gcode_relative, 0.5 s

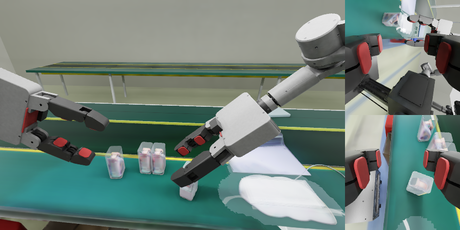R 525 -20 207, 8 71 -70, 99 -10 1, 106. L 515 228 300, 0 -88 -47, 1 -47 88, 106. Base. Head 0 26. Camera 124 2 579, 90 0 -45, 0 -100 -1

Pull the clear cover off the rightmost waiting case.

M100 (base) 24.2 2.9 0.0
